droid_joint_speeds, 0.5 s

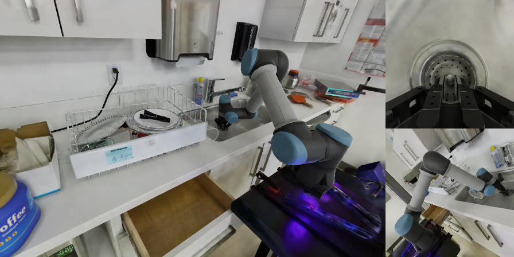R joints -203 -31 93 -170 -103 35, 687 -212 -143, 18 -32 -93, -87 -50 0, 15. Camera -134 773 538, 67 -56 -49, -61 -79 8

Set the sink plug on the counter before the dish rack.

[0.03, -0.43, 0.42, 0.00, 0.03, -0.10, 1.00]
